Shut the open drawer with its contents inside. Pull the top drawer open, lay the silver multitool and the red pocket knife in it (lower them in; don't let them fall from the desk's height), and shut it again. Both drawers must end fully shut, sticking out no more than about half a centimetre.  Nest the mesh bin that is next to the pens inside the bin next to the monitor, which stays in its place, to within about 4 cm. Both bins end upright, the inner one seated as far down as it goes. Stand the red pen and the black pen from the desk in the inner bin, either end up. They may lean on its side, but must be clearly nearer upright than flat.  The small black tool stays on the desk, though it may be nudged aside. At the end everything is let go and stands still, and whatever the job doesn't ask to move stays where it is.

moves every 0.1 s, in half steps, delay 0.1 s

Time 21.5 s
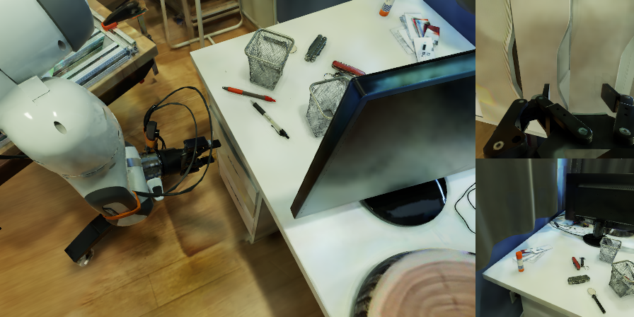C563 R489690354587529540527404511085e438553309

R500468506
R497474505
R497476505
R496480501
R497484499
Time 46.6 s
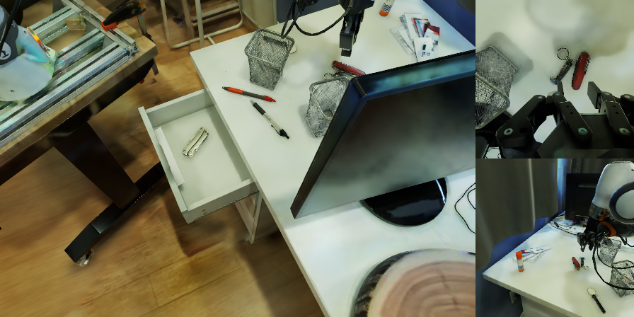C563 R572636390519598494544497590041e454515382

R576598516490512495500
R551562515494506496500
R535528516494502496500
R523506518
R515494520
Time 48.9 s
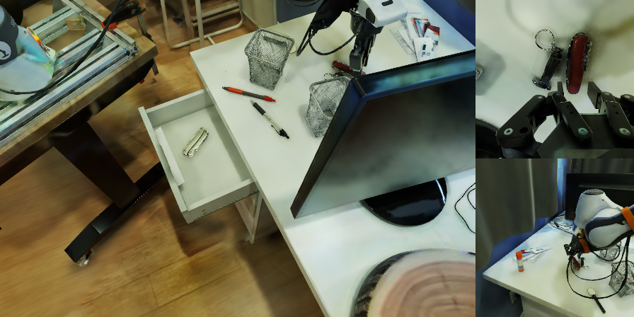C563 R582653391520597487551501586041e461540386

R508524506
R508520506
R506520506
R506520506
R506518506
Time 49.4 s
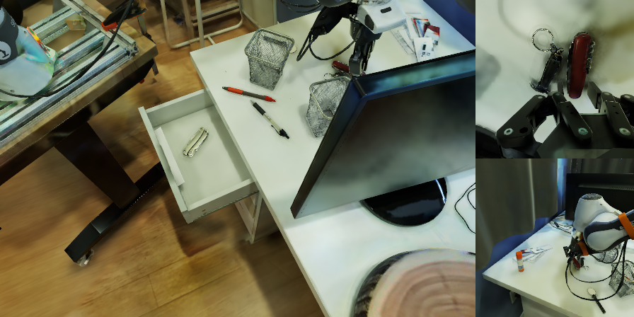C563 R583656390520597486551501586041e461545386

R504512507
R504508507
R500508506504500501488
R500508506504500501488
R498508507504500501490
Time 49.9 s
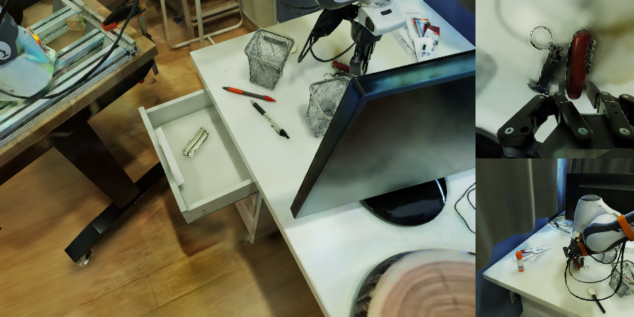C563 R584656390521597486551501586029e461546385

R497510505
R497510505
R497510505
R497510503
R497510503
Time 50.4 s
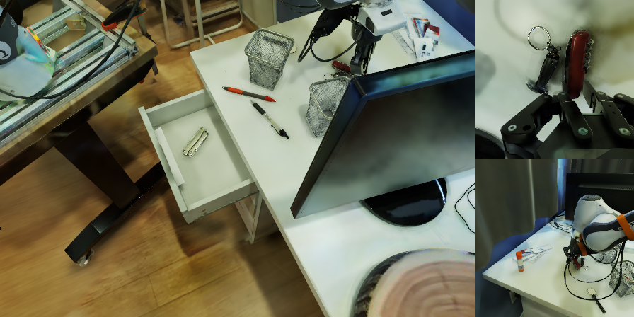C563 R584656391521597487552500586028e461547385

R497510503
R497510503
R497510503501498502472
R497510503501498502472
R497510503502498499475
R497510505502498499479
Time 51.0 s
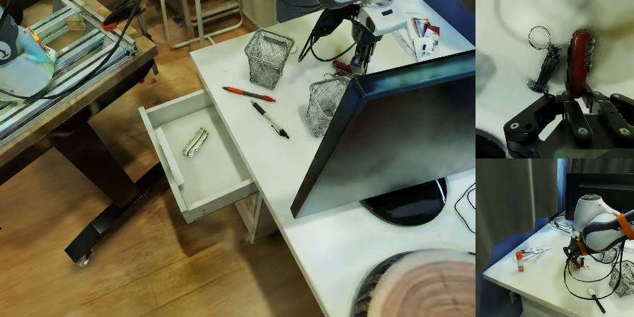C563 R584656390520597487552500585021e461546385

R495510504502498499479
R495510504502498499479
R495510504
R495510504
R495510504
R495510504
R495510504
R495510504
R495510504
R495510504
R495510504
R495510504
R495510504
R495510504
R494482506
R492454507
R483410507
R474366504500496500490
R443334487499486503490
R410322468497478505490
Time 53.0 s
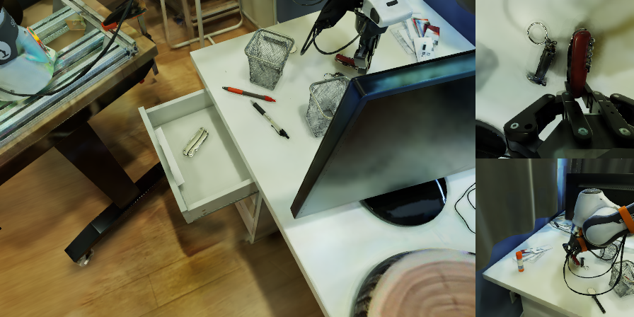C563 R585646391522597489551499586021e460537385

R362350437494466508490
R323382414491456511490
R287424398490448514490
R256464387487446519490
R235494385486444521490
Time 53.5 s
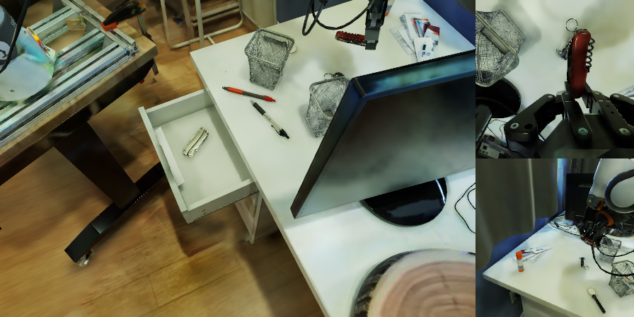C563 R571621378523597490528503596021e450507381

R230504391487442519490
R244496401490440516490
R268476410492440509490
R284472416494442506490
R293476417495446504490
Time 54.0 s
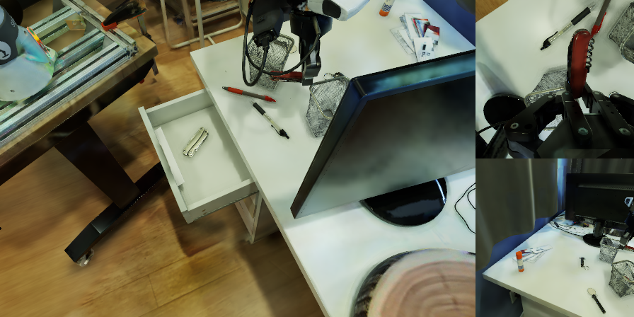C563 R532626357514598489494512599021e437488371

R302502425499452503490
R310524431502458499490
R332564447508474498490
R353594459511486494490
R383622474515500493490
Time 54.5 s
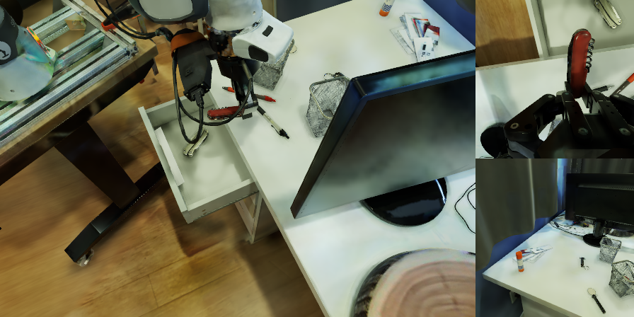C563 R500636342512599494474509596021e430484360

R409644483517510493490
R432652490515512493490
R449656493515512493490
R473646496508508493490
R493638498504504492490
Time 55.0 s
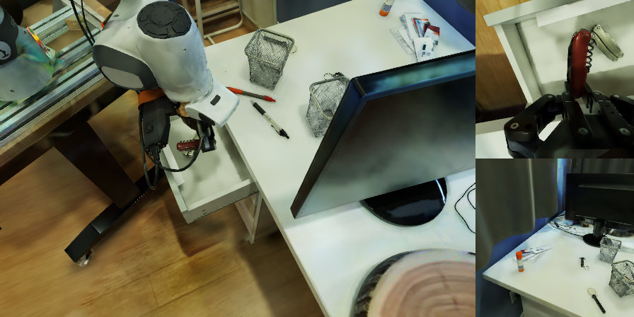C563 R484664339512599503482499598021e442499344

R508616499502500493490
R513598502499498492490
R514572498498498492490
R513554496498496492490
R511538494496496493490
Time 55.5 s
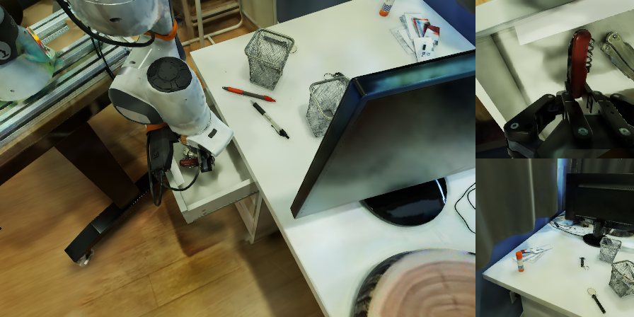C563 R484685340512599505484497599021e451518338

R510526493496496493490
R508516493496496493490
R506510492496496495490
R504502492496496495490
R504494492496496495490
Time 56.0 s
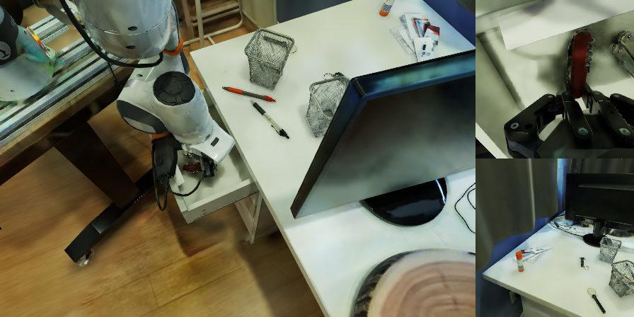C563 R485691340513599505484497599021e454525337

R502488493496496495516
R502484493494496496516
R500484494494496496516
R500484494496496495509
R496486495497496497500
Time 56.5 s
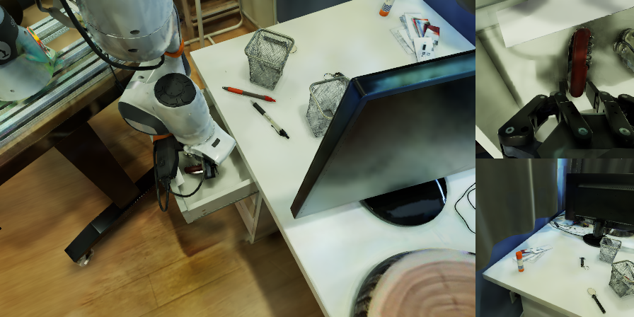C563 R486691340514599504483498599037e454526336

R492488496
R492490496
R492490496
R497490497
R499490498
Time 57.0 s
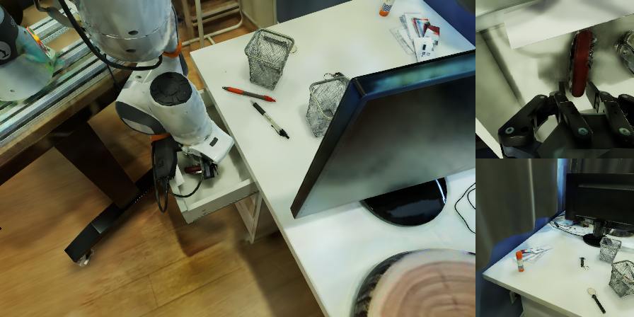C563 R485690339515599504482499598037e454526336

R500492500
R501496502
hold
hold
hold
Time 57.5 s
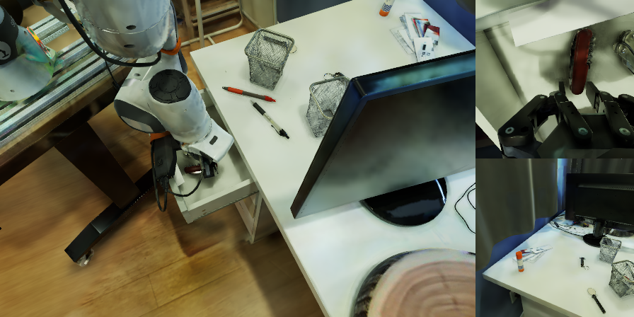C563 R485689339515599503482499598037e453525337

hold
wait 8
R502478499
R502454499
R498408492501498504500
R492368488504496507500
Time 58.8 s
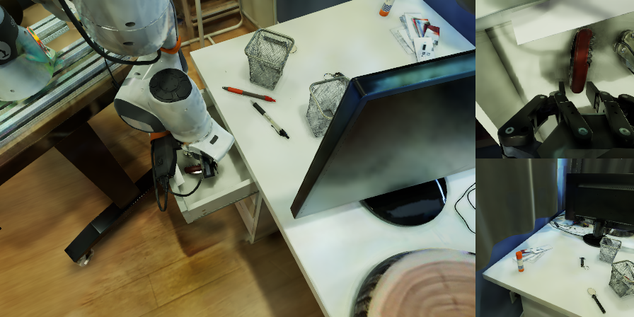C563 R486687339515599503482499598037e450519336

R476336470512490517487
R462316453518486524487
R423336430521478514479
R388362412520472502488
R351426413513470483481
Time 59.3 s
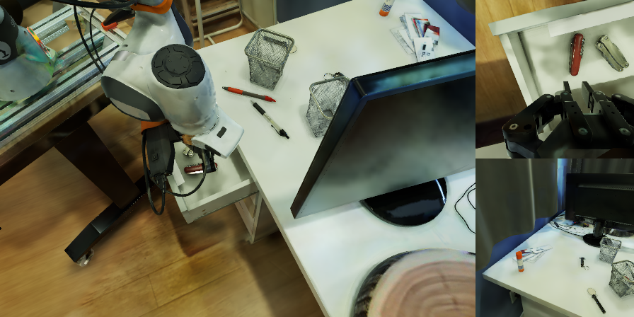C563 R481660329504599513475488596014e433499329

R334480427509470468491
R351544449504474461487
R383586464499478458495
R435628481497484463500
R473658488493488471500
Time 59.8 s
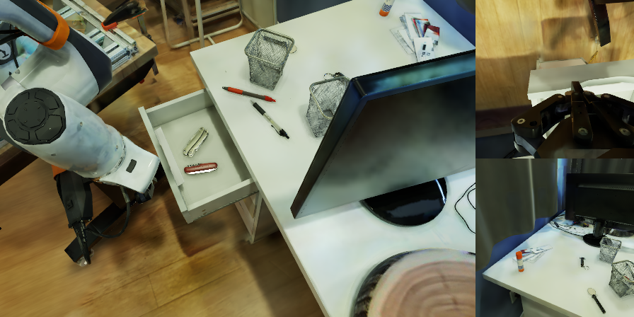C563 R450664315517597517461491592000e411501309

R507666496491492478500
R528666497490494482500
R549632503491494486500
R561598508493496490500
R563558507493496492500
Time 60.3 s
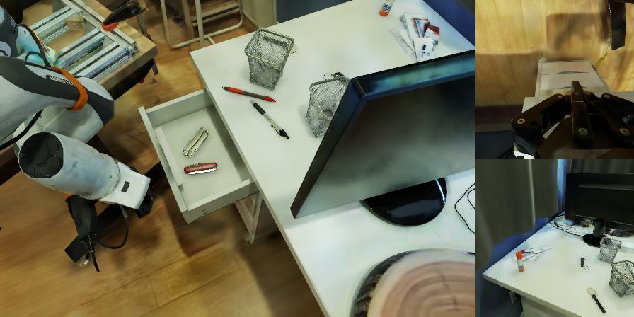C563 R450689317523596516458495591000e416525297

R560530504493498492500
R556512505495500491500
R555504508496504489500
R559502513500506485500
R562502518503506482500
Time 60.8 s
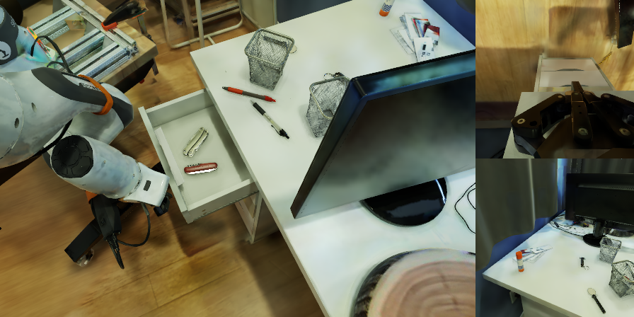C563 R458692319524596515455497589000e422532298

R578504528506506479500
R598504538509506474500
R632502552512506465500
R657500565514506458500
R674500572517506455500
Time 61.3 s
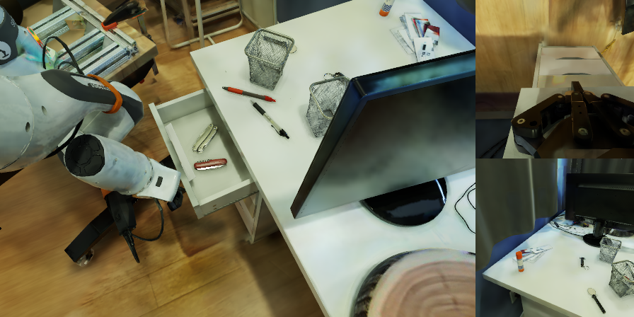C563 R469692324532593519455497589000e421537297

R682498576518506452500
R667498570516506457500
R652498561514508464500
R624496546508508472500
R606496536504508480500
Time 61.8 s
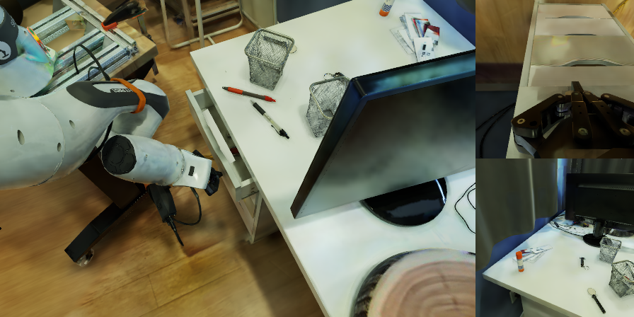C563 R493693336548584527455497589000e421549296

R586494525501508485500
R574494521500506487500e521532514
R564494515501508489500e519526513
R559494513499508492500
R556494511499506492500
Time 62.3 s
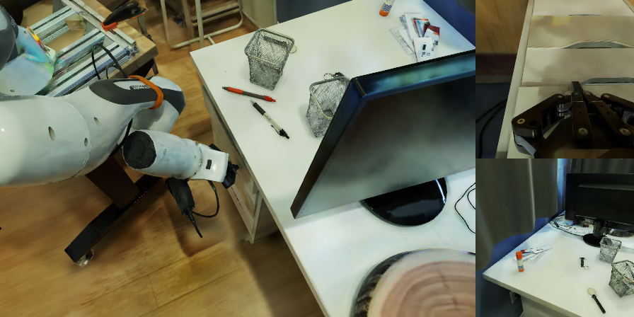C563 R502693340550582528455497589000e424553298

R554494512499506492500e516520512
R557494513499506492500
R559494515499506492500
R559494513499504492500
R500500500500500500500
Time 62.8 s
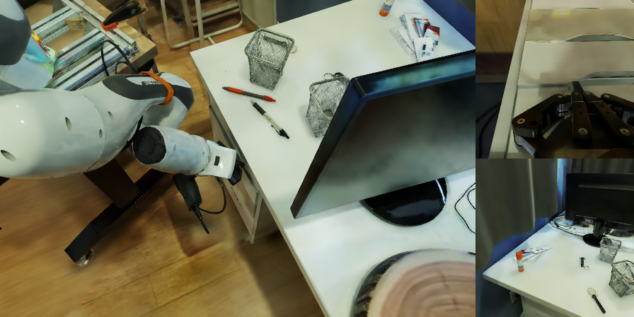C563 R505693342550582528455497589000e427553300

R500500500
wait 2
R503498497
R503498497
R483488487
R462478479
R438436471491492499500
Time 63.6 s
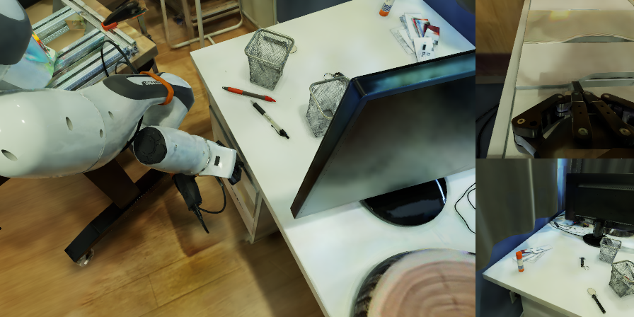C563 R503694342549583528456496589000e427550300

R420396467483482499500
R426348478473466500514
R434316490463454503508
R445296505458448505510
R448290515452444507500
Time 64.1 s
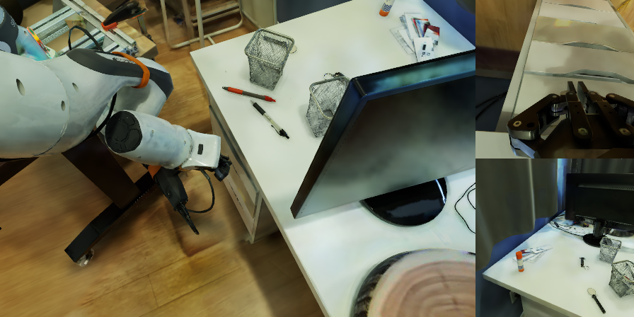C563 R494674339545586525441508580009e425529304

R458294534453448511509
R467304546454454515506
R486322569461468517509
R505334589468478517505
R529358610476492518508
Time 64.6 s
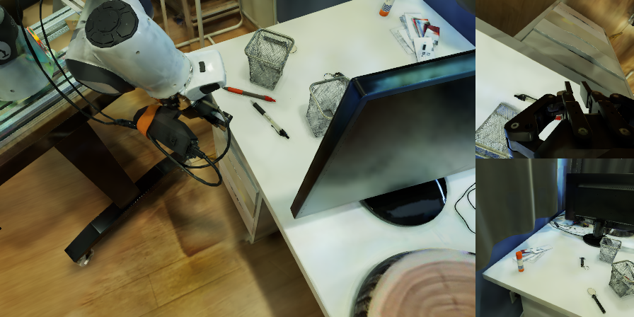C563 R494642350534593515421520557023e426491332

R543378623482502516505
R557396631488508514508
R566408634490512514500
R572418634490508516507
R574424634487504517500
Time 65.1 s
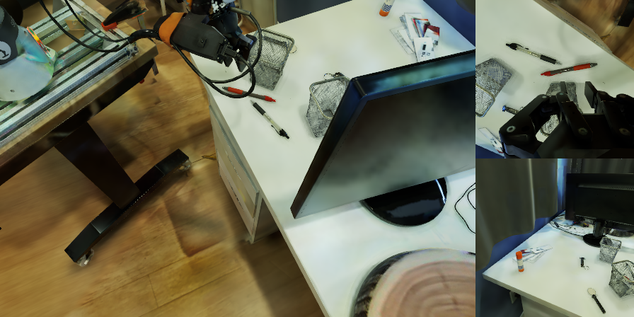C563 R503624377524597506419516557033e419476363

R554448615479486519500
R533474590471470522500
R520516544476474516500
R521550512484484509500
R519554494491492505500
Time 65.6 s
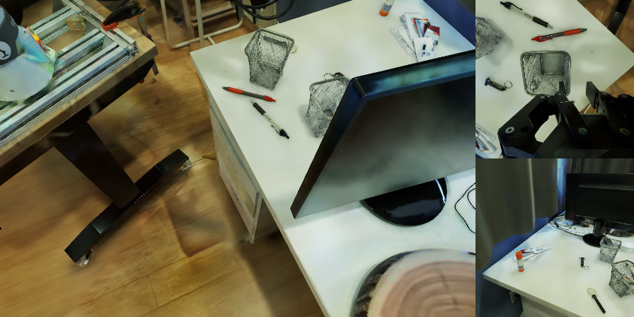C563 R508617396513599496411514544036e418475373

R517548488495496504500
R518530492
R521514500
R518508503
R515506501
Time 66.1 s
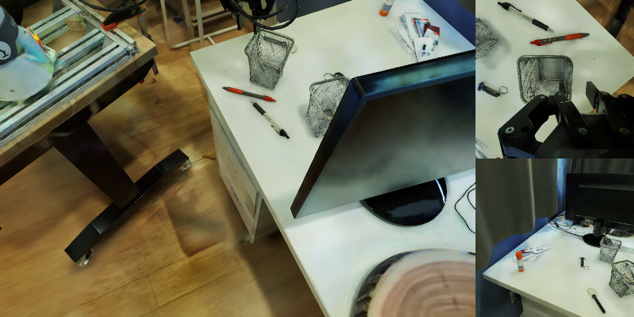C563 R509622394511599495411512543036e422477373

R513508500
R509508501
R506506500
R503504501
hold
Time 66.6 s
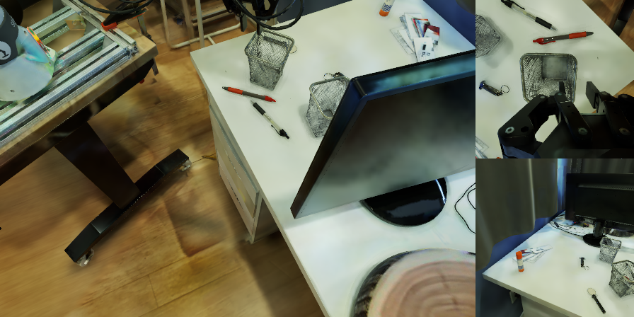C563 R510623394511599494410513542036e424478373

hold
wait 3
R496518501503502501500
R496538501
R498556501
R500566500
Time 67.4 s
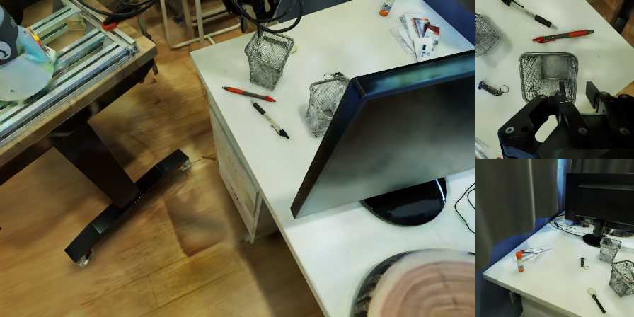C563 R510626394512599495411513543036e426480373

R502552499
R504532501
R507512502
R507502502
R507498502500500500463
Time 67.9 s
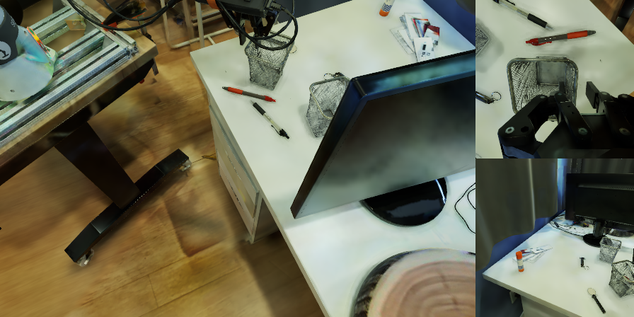C563 R510633394511599496411512543036e430483374

R503498501500500500463
R500500500498500501467
R497502499498500501477
R497502499498500501486
R497502499501500502495
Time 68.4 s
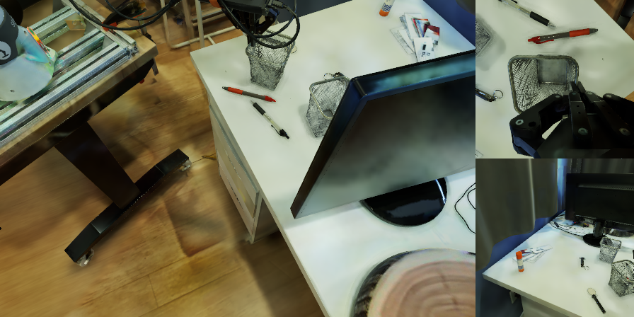C563 R511632394512599495411513543005e430483374

R497502499501500502495
R497502499501500502495
hold
hold
hold
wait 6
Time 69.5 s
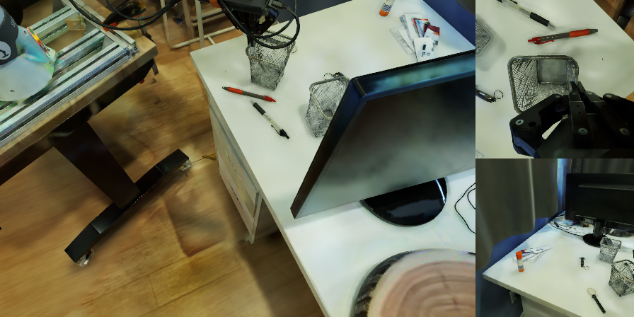C563 R511632394512599495411512543005e430483374

hold
R498476501
R498452501
R512410490500508500495
R527372479499516498495
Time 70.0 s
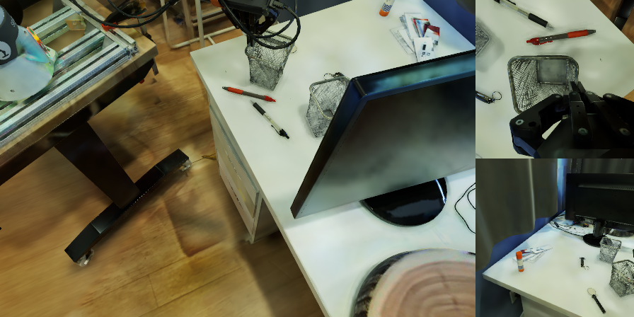C563 R510631394509600496411510545005e429482373

R557344456499534498495
R577332438497548499495
R596342425497562499495
R609360419497572497495
R624400416494578496495
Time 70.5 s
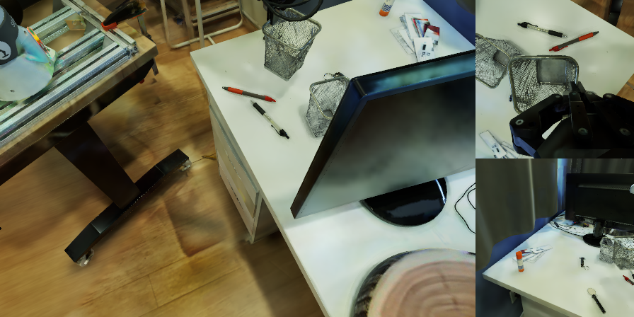C563 R523605383505600493427509568005e423478370

R636434414492582494495
R641470415496576493495
R643492416497566490495
R619514433499550492495
R594524451499536492495
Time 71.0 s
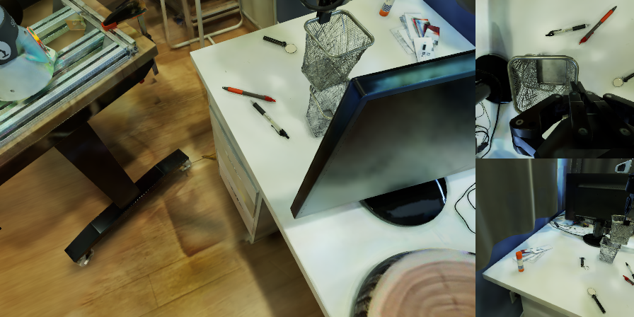C563 R544598366504599489462511592005e431483367

R562516476498524494495
R537502492496514495495
R525488500496510495495
R517480501496508495495
R513478502496506495495
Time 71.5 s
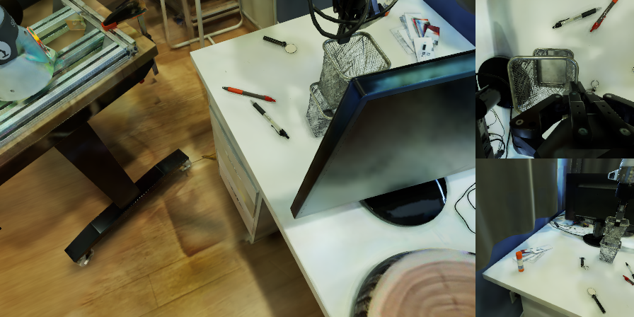C563 R550602363503599490469511595005e438489366

R511480501496506495495
R508484499497504497495
R503488497
R499492496
R496496495
